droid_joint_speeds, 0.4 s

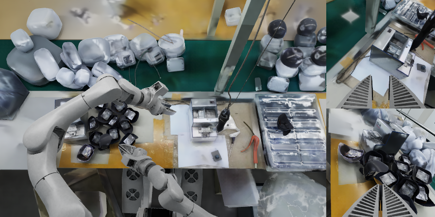R joints -91 -16 -56 -133 -38 -55 29, 364 209 96, 52 65 -55, 85 -35 39, 4. L joints 6 46 75 -102 -94 65 -1, 531 -26 211, 17 -56 -81, -82 -54 20, 36. Camera 73 -6 1263, 40 2 -92, 5 -100 0

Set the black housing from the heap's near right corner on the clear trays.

[-0.21, -0.33, 0.12, -0.27, -0.08, 0.06, -0.12, 1.00, -0.11, 0.02, 0.15, 0.00, -0.05, -0.09, -0.01, 0.63]
